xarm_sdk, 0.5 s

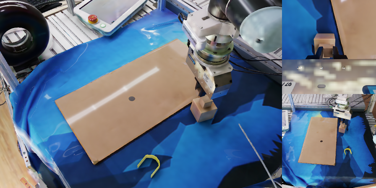R 368 -41 128, 0 1 -100, 94 -35 0, 19. Camera 131 391 712, 46 -39 -80, -64 -77 1
arm.set_servo_cartesian([367.7, -41.2, 128.4, -179.9, -0.3, 69.7])
arm.set_gripper_position(149)

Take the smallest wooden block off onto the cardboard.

arm.set_servo_cartesian([454.5, 35.1, 59.2, -180.0, -0.3, 69.7])
arm.set_gripper_position(0)
